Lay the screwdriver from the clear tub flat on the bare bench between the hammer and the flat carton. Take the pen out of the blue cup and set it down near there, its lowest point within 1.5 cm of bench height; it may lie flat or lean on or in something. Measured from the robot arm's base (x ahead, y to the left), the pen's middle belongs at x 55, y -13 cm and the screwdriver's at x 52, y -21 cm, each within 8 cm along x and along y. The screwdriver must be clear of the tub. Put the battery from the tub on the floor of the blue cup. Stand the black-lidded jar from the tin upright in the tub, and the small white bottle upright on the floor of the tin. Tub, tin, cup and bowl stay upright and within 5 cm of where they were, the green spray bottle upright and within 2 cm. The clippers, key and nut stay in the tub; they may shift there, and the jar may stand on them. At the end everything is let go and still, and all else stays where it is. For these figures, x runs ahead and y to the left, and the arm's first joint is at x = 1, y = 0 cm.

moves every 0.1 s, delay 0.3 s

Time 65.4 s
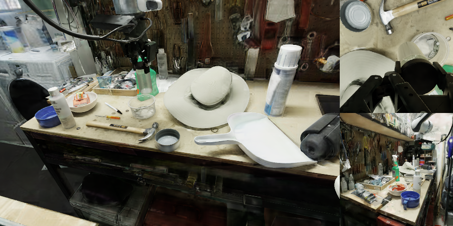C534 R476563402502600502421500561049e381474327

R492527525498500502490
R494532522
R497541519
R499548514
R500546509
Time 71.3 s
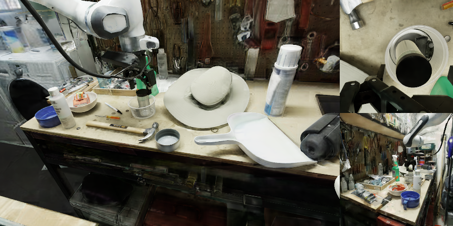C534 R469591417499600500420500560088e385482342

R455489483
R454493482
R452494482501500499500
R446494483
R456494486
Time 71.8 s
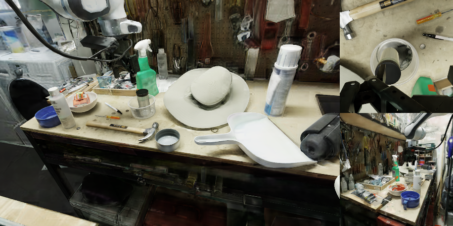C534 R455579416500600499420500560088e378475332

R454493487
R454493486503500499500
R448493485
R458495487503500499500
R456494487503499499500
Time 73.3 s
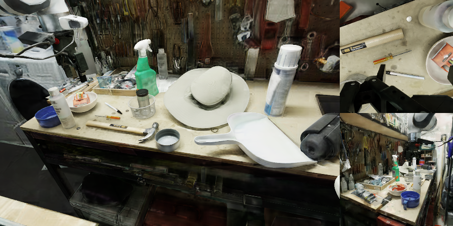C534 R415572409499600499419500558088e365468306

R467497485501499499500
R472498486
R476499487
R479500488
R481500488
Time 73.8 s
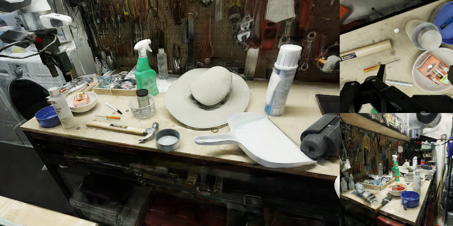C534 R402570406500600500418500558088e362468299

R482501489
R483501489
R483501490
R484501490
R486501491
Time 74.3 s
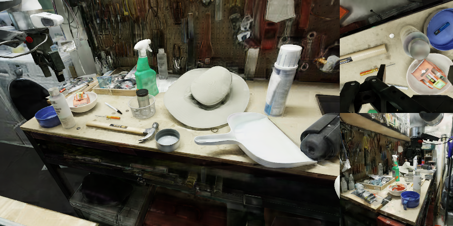C534 R398569405500600500418500557088e361468295

R489501491
R491502491
R492502492
R492503492
R492503492
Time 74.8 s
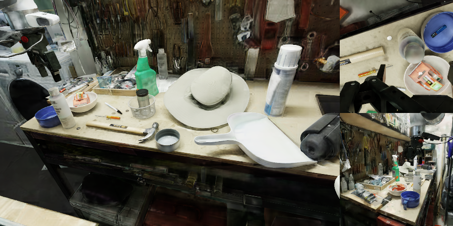C534 R395568405500600500418500557088e361469294

R493502493
R495501495
R498500498
hold
R502500503
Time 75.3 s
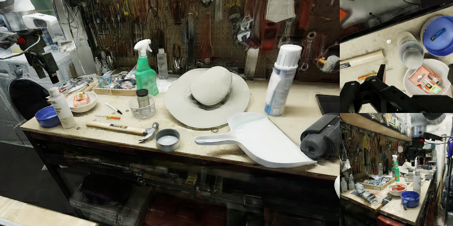C534 R393569403500600499418500558088e360469292

R502501504
R502501504
R502502503
R502502503
R501502502
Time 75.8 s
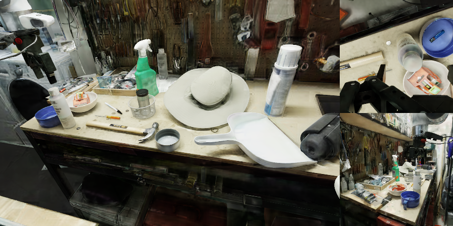C534 R393568402500600500418500558088e360469290

R501502502
R501502502
hold
hold
hold
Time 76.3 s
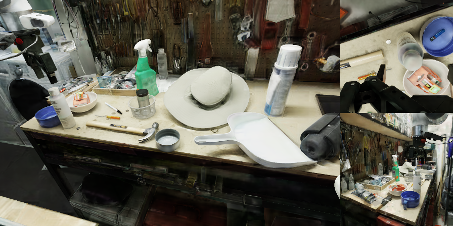C534 R393569402500600501418500558088e360469290

R501498501
R501498501
R501498501
R501508501
R501518502
R501530501
R501540499
R500544497
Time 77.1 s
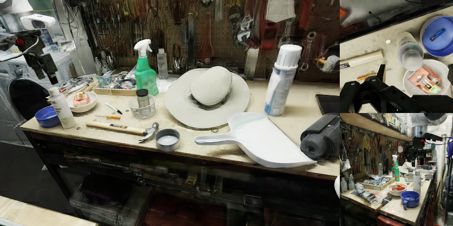C534 R393570403501600501418500558088e360469292

R501544496
R501535496
R501528496
R501521496
R501517495
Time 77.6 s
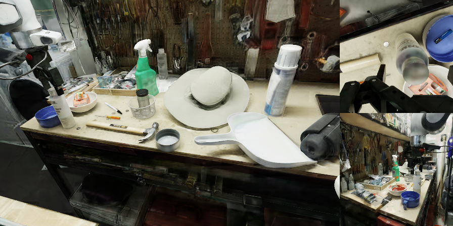C534 R393582404501600500418500557088e361468298

R501510495
R501504495
R501502495500501501460
R501501495500501501460
R501501495500501501460
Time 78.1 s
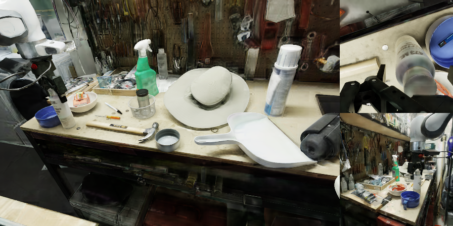C534 R393589404501600500418501557088e362468302

R501501495500500501460
R501501495500500501460
R500501496500500501460
R500501496500500501460
R499501496500500501460
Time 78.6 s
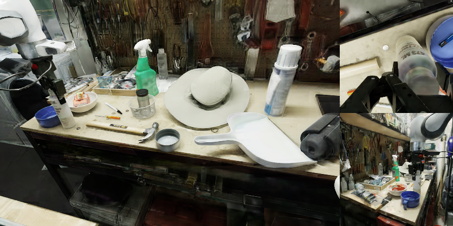C534 R393589404501600500418501558052e362468302

R499501496500500501460
R499501496
R498501496
R498501497
R498501498
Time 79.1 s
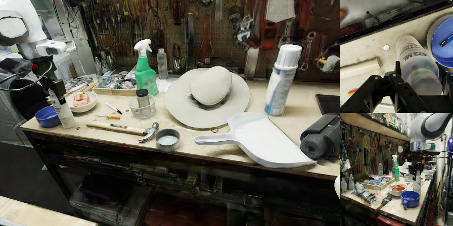C534 R394589404500600500419500558049e363468302

R498491498
R499481499
R499467499
R500453502
R501448504
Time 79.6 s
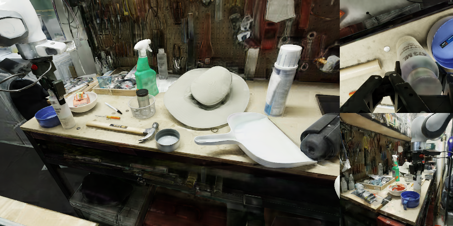C534 R394589403500600500419500558049e362468300

R501448507
R501461507
R500473507
R500483508
R500487508
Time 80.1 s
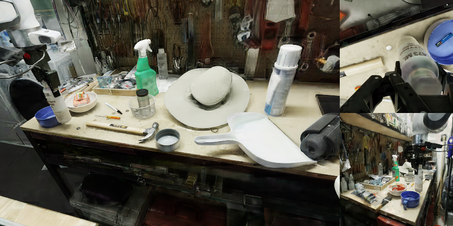C534 R393578401499600500419499558049e361468294

R500488508
R500488509
R501489508
R501492507
R502496504
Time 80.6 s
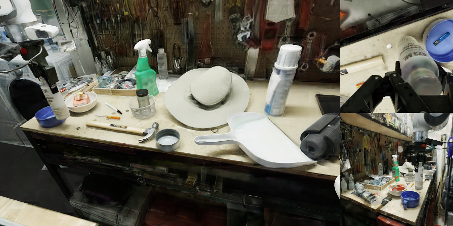C534 R393575401499600500419499558049e361469292

R502500502
R502503501
R501503500
R501502500
hold
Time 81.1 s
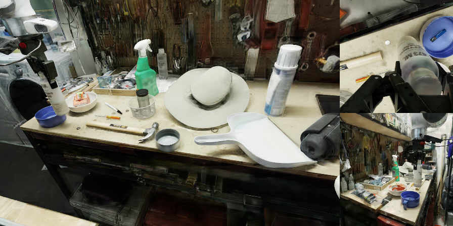C534 R393572403500600500418500558049e360469293

hold
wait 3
R500487500
R501475500
R513462495
R525453489
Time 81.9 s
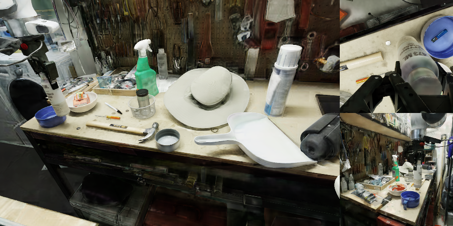C534 R393573403500600500418500558049e360469293

R537463484
R545476480
R548489479
R535497483
R535500484
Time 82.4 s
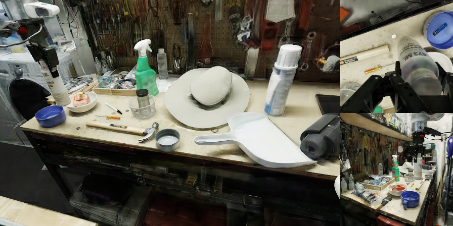C534 R398562403499600500419500558049e360469291

R537500485498499498490
R544500484498499498490
R536501487
R538501487
R540502487498499498490
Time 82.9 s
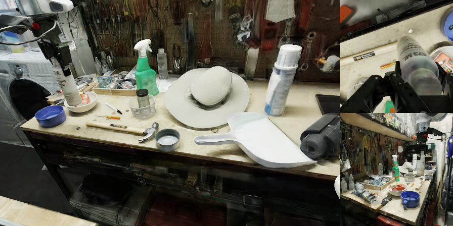C534 R414559396499600502419498559049e361469290

R546502485498498498490
R537502489
R539502488
R541501488
R547501486
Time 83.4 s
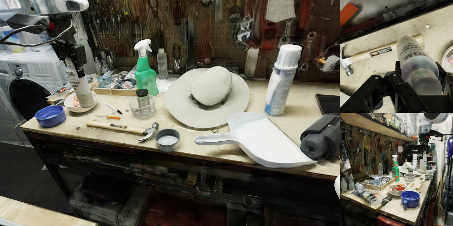C534 R426559392499600502419498559048e362469292

R538502489
R540502489
R542502489
R548502487
R538502490
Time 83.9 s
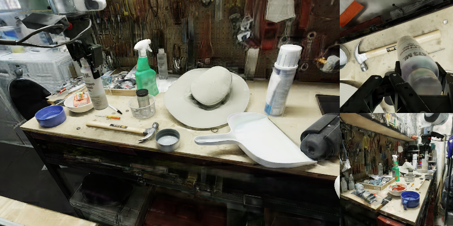C534 R439559387499600502419498558048e364469295

R540502490
R541502490
R546502489
R536502492
R538502492
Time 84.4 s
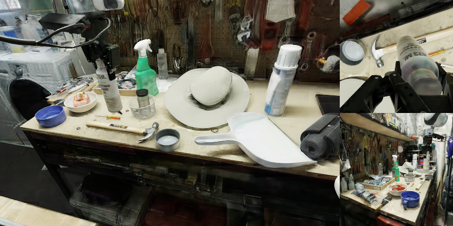C534 R454559382500600501418499558048e368468300

R540502491
R546502489
R537502491
R539502490
R541502490
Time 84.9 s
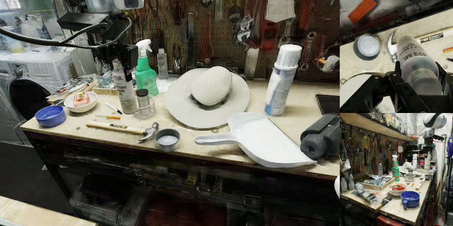C534 R467559378500600501418500558048e372469306

R546501488
R537501490
R538507489
R538514490
R539517489
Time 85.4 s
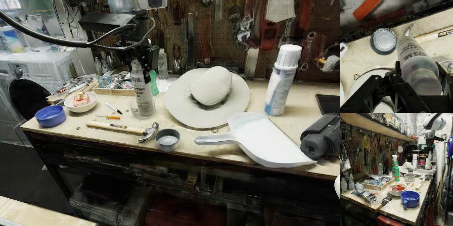C534 R479559374500600502418499558048e377470313

R532528491
R525538494
R517538497
R513539499
R509536499
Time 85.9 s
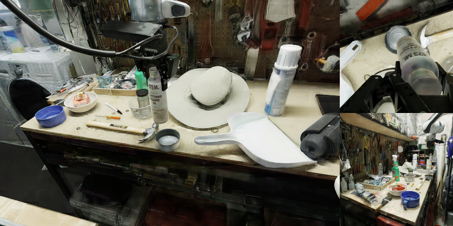C534 R491565370499600501418498557048e384474322

R506532498
R504528497
R503520497
R502516498
R502514498
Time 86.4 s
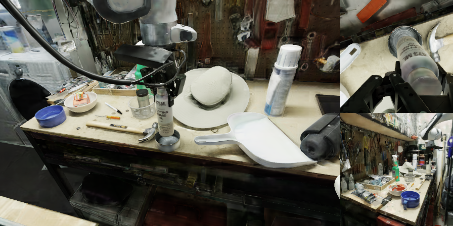C534 R495578370498600499418499557048e388477329

R502513498
R502513498
R502513498
R502513498
R502512498
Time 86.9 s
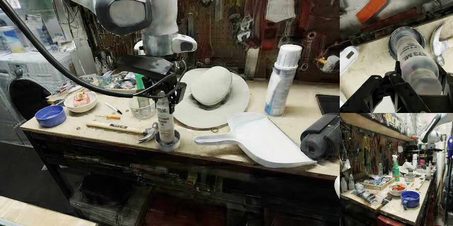C534 R495583370498600499418499557048e389478331

R502509498
R501506498
R501503498
R501502498
R501502498
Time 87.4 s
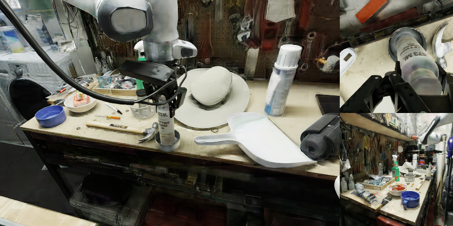C534 R495587370498600499418499557048e390479332

R501502498
R500502498
hold
R498499499
R498497499
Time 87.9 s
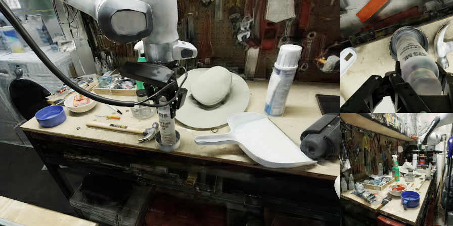C534 R496587370500600499418500557048e390479332

R498497500
R498497500
R499498500
hold
hold
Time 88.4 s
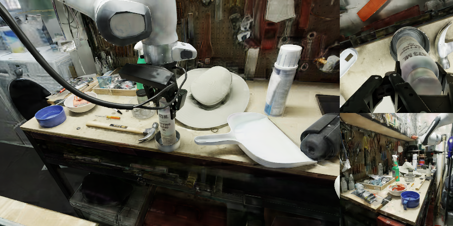C534 R495588370500600500418500558048e390479331

hold
hold
R500500500499500500540
R500500500499500500540
R500500500499500500540
R500500500499500500532
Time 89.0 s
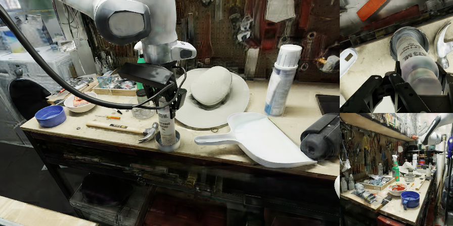C534 R495587370500600500418500557048e390478331

R500501499499500501522
R500501499499500501513
hold
hold
hold
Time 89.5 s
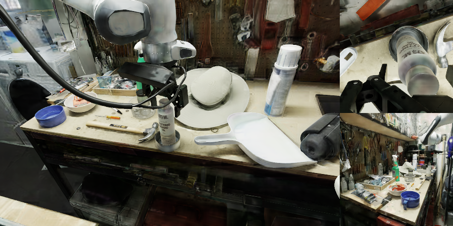C534 R495587370500600501418500557084e389478331

hold
hold
hold
R502501499
R503501500
R503491500
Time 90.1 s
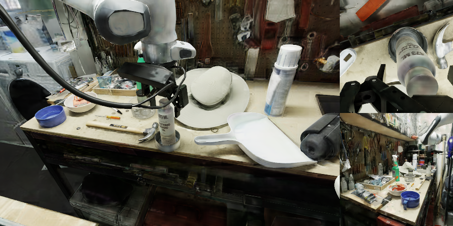C534 R495587370500600500418500557088e389478331

R503481500
R502465500
R500453501
R498445501
R496442502
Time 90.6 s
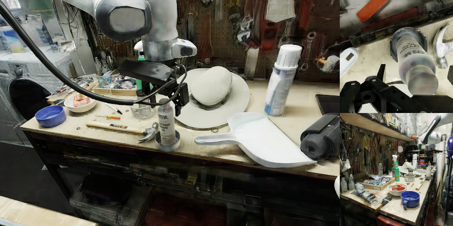C534 R495586370499600499418500557088e389478331

R495450502502503499500
R494459502501503499500
R494475502
R494487502
R495495502
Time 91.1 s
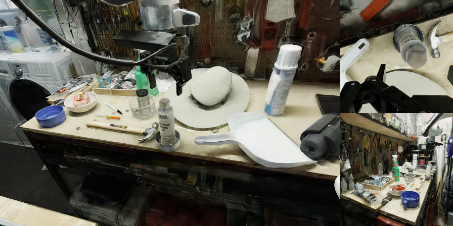C534 R497567369500600499417500556088e387476327

R496498501
R496498501
R496498501
R496498502
R496498501
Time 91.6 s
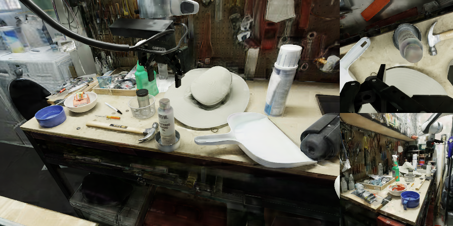C534 R496563369500600499418501557088e386475325

R497499500
R497500499
R498501499
R498502499
R498502500
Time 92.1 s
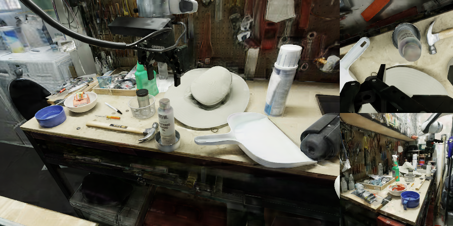C534 R496562370500600499419501558088e386475325

hold
hold
hold
hold
hold
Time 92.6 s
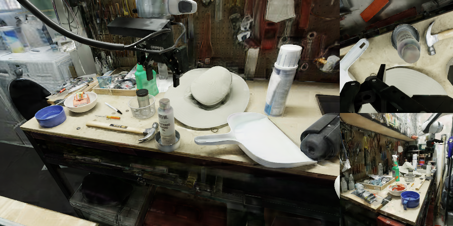C534 R495562370500600499419500558088e385475324

hold
hold
hold
hold
hold
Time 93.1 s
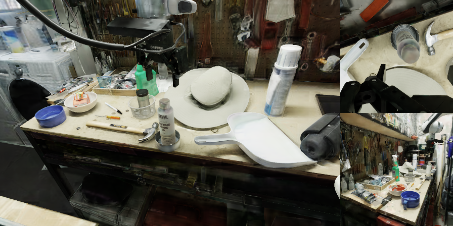C534 R495562370500600499419500558088e385475324

hold
hold
hold
hold
hold
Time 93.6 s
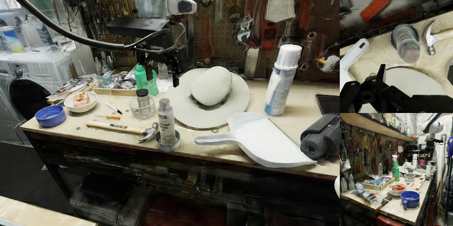C534 R495562370500600499419500558088e385475324

hold
hold
hold
hold
hold
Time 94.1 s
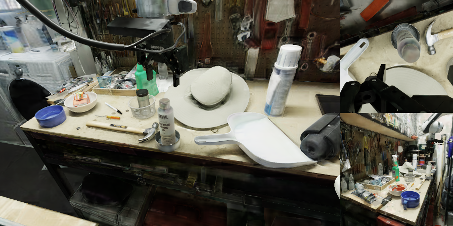C534 R495562370500600499419501558088e385475324

done
